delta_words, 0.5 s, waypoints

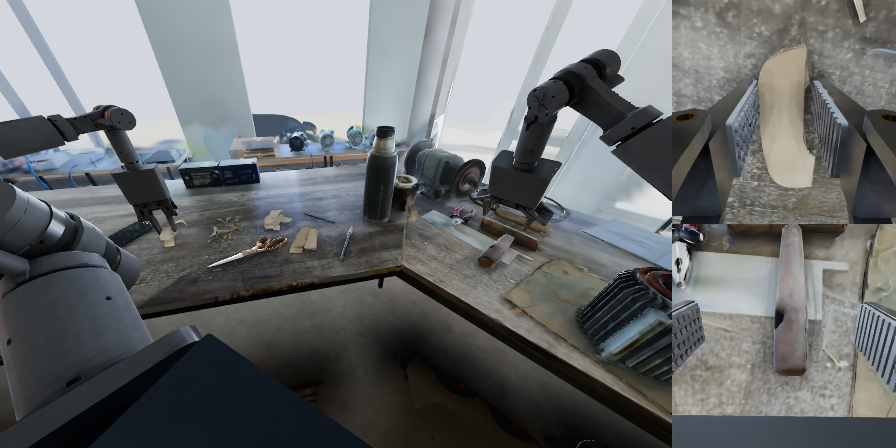R 426 323 475, 38 86 33, 65 0 -76, 81. L -536 426 582, 0 100 0, 92 0 39, 30. Base. Head 29 36. Camera 460, 0 58 82, 100 0 0

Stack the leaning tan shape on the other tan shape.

R tipaway 0 L down 9 close 6 B500500500 E500499
